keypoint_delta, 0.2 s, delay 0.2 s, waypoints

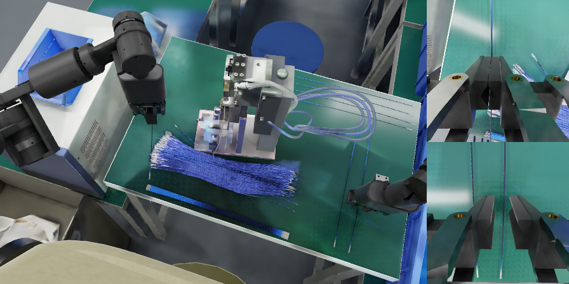R 355 900 253, 7 98 20, 95 -1 -31, 16. L -160 882 477, -2 100 -2, 100 2 4, 1. Camera 938, 0 91 42, 100 0 0

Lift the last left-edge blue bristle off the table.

R503502499495499501504499498 L537495451493500503503500496
